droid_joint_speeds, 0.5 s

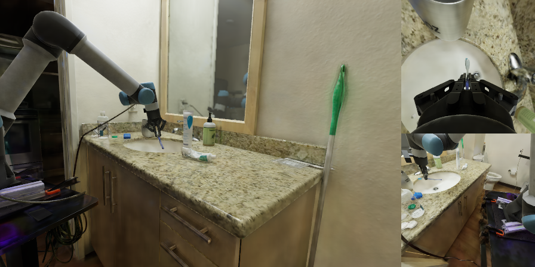R joints -205 -60 95 -140 -87 -69, 694 -162 35, 26 -7 -96, 66 -71 23, 7. Camera -273 -846 222, 91 39 -15, 40 -92 4

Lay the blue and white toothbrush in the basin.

[0.06, 0.33, -0.11, 0.14, -0.52, -0.46, 1.00]
